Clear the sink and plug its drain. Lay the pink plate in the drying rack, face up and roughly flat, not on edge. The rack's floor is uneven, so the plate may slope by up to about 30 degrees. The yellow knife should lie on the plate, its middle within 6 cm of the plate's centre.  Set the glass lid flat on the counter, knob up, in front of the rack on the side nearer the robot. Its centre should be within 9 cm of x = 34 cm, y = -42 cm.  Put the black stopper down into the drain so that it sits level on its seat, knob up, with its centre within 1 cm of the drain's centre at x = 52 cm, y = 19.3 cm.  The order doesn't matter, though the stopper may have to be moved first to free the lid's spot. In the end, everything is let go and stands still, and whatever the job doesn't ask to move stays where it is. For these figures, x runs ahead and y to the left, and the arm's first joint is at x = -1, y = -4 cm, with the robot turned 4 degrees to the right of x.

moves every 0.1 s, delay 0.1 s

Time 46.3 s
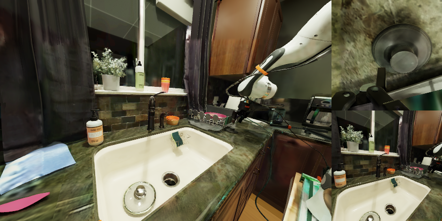C512 R641558439493597523404500471065e642431327

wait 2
R500504504500496500500
R500510506500492500500
R501515508500488499500
R503520511499487499500
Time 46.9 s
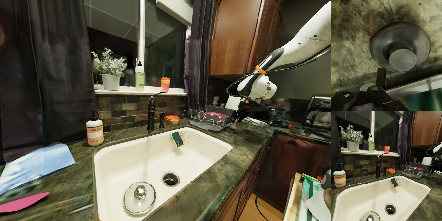C512 R640558439491597523405499468065e642431327

R503523513499486498500
R503524514499486498500
R502525513499488498500
R501525512499490499500
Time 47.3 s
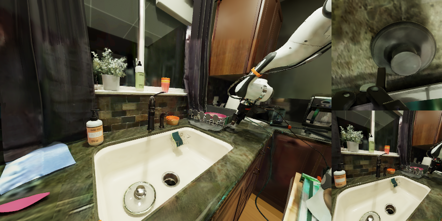C512 R640562441488597522411500455065e640432332

R501519510499494499500
R500518509499496499500
R499516508
R499516507
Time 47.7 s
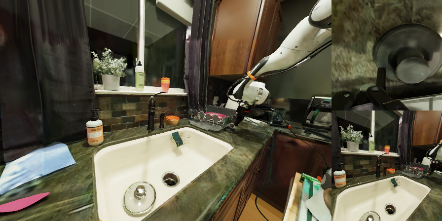C512 R641568443487597520415500448065e638434339

R499513506
R500513505
R500513505
R500513505
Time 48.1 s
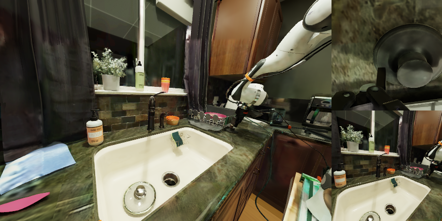C512 R640571444487597520415500447065e637435341

R500514505
R501512505
R501509504
R502507503
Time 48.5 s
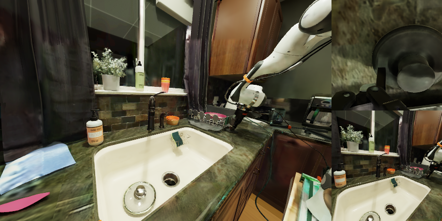C512 R640573445487597520415500447065e637436343

R502505503
R502504503
R502504503
R501504502
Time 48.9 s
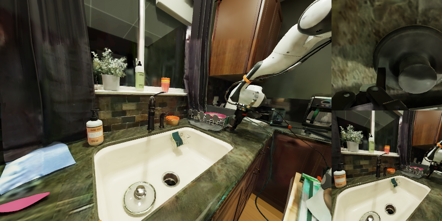C512 R640573445487597520415500447065e636437344

R501504501
R500503501
hold
hold
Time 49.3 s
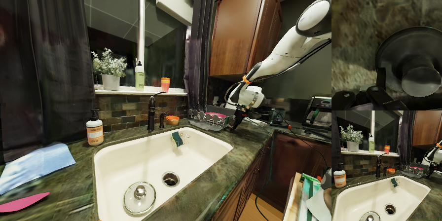C512 R640575445488597520415500447065e637437345

hold
hold
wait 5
R500499499500500500460
R500499499500500500460
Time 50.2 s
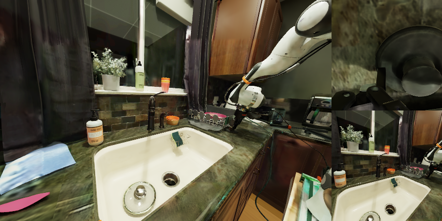C512 R640575446488597520415500447064e637437345

R500499499500500500460
R500499499500500500460
R500499499500500500460
R500499499500500500466
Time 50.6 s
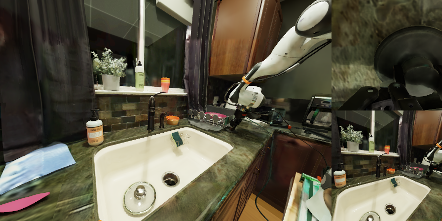C512 R640575446488597520415500447035e637437345

R500499499500500500466
R500499499500500500466
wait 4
R504484490
R508470481
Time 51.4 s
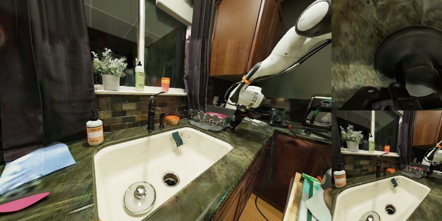C512 R640574446488597520415500447035e637437344

R497456467500494500490
R481448453499488501490
R462446445499483501490
R452447440499480501490
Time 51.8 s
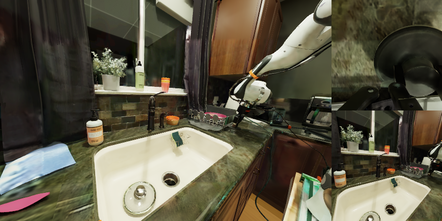C512 R640564440487597520420502440035e640433333

R448449439499479501490
R449452439499478501490
R451453441499478500490
R453454442499477500490
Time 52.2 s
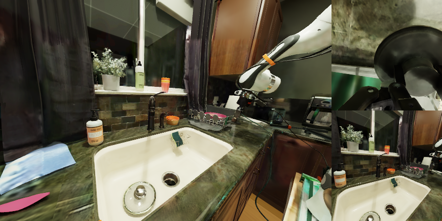C512 R624549425482597516435500424035e645429312

R457457447500478499490
R461460451500479499490
R476473465500486499490
R489486478500492499490
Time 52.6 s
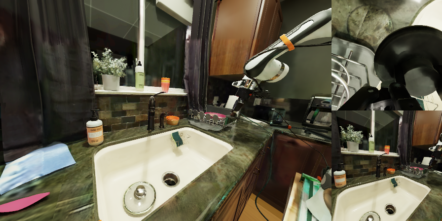C512 R610536411478597511453500412035e649430296

R499496489500496499490
R502502494
R502503496
R502502498
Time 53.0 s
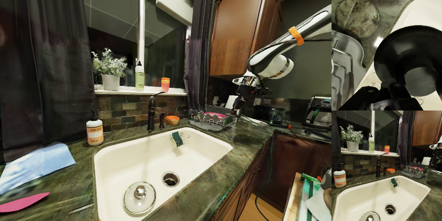C512 R608534408477597511457501410035e651431291

R502501499
hold
hold
hold
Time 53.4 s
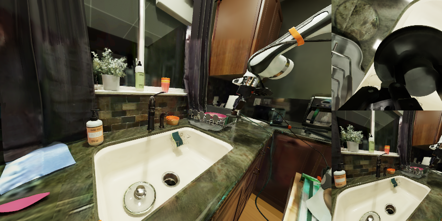C512 R609534407479597511458501409035e651431291

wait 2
R496500502e499499505
R487504507500498500490e496497514
R472509513500495500490e490494528
R454518522500493500490e481491546
R435529529501490501490e470490564
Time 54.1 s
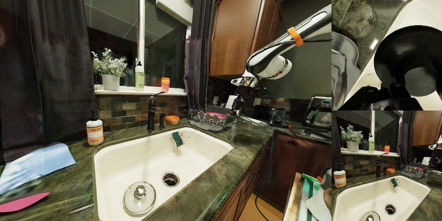C512 R606535407479597510461500408035e651431294

R416542533501487501490e457493579
R401556531500485501490e444498590
R389569525500484501490e431507595
R418556519500489501490e444509573
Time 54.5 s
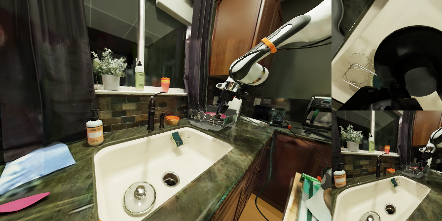C512 R587542412477597508471501404035e645429307

R413565511500489501490e438519571
R408574501500488502490e432528568
R395589487500486502490e420540565
R419572489500489501490e435535549
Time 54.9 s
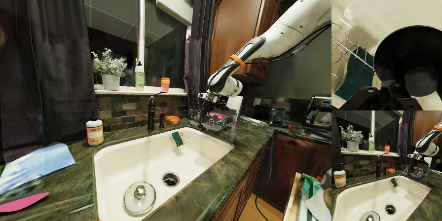C512 R556563411475597504487501401035e625433329

R423582481500490500490e430544544
R427588472501490501490e429552538
R425597459501490501490e425560531
R430603448500490500490e424567524
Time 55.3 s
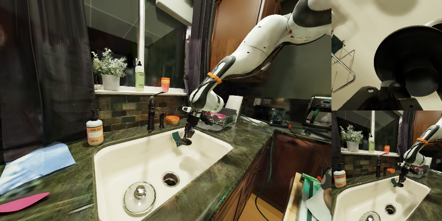C512 R536582404476597500499500400035e608442339

R442601445500491499490e430568517
R456589452501493500490e441563511
R469571464501496500490e456553507
R480549479e471538505
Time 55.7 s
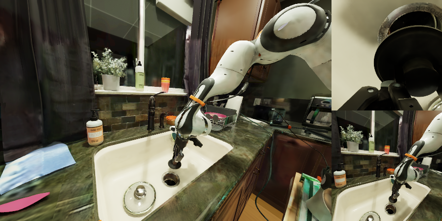C512 R517613383478598497512499401035e587460344

R488527493e485523505
R492512501
R495504504501502502490
R497502503
